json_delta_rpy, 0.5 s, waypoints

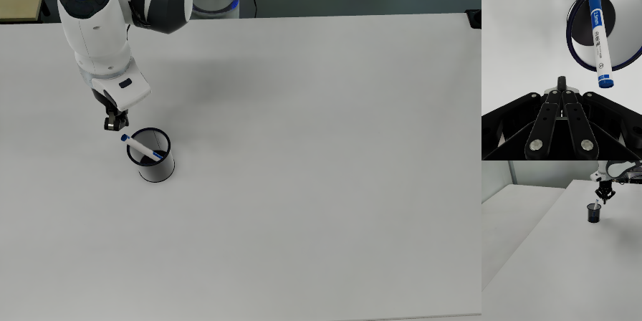R 630 -135 109, 0 -10 -100, 100 -3 0, 0. Camera 1066 116 852, -43 0 -90, -3 100 2

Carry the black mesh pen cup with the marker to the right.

{"arm": {"position": {"x": 7.5, "y": 47.0, "z": 35.3}, "rotation": {"roll": 0.5, "pitch": 0.0, "yaw": 0.3}, "grip": 0.41}}
